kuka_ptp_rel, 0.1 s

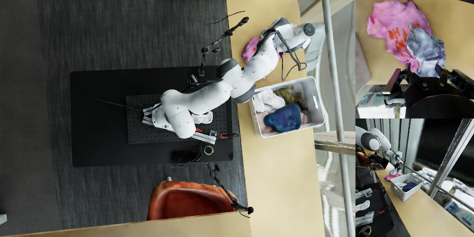R joints 27 54 11 -69 -3 122 24, 612 450 119, -8 11 -99, -19 97 12, 80. Camera -11 -52 2008, 1 2 -100, 100 1 1

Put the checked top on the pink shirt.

GRIP(80.6)
